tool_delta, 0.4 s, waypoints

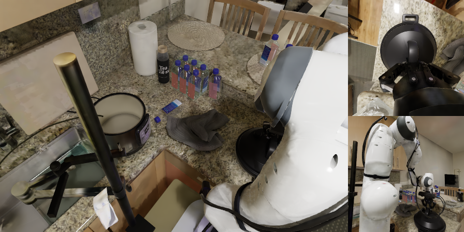R 409 768 527, -4 100 -3, -93 -3 37, 30. Camera 890, 0 75 66, 100 0 0

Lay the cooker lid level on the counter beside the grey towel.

R496495506503496500477
